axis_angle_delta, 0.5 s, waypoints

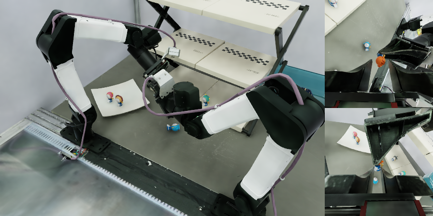R 195 73 152, 56 80 -21, 81 -47 36, 21. L 213 100 166, -5 -80 -60, -64 -43 64, 51. Camera -395 -261 700, 65 38 -65, 51 -86 0

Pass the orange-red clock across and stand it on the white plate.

right position: 0.0 0.0 0.0; gripper: 0.5
left position: -0.2 -0.3 -0.3; rotation: -0.89 0.22 -0.40 1.5; gripper: 1.2
